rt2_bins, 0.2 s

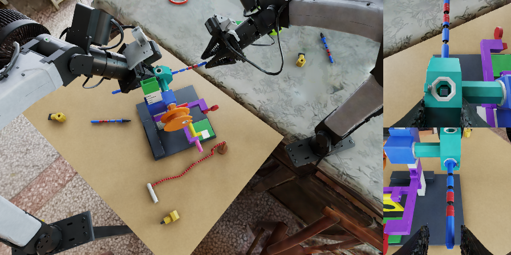R 290 -141 179, -5 87 -48, 100 4 -1, 29. L 289 10 186, 4 -69 -72, -100 -4 -2, 26. Camera -83 15 709, 36 -10 -93, -32 -95 -2

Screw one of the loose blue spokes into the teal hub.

0 127 131 126 128 128 129 176 130 127 128 128 125 131 195
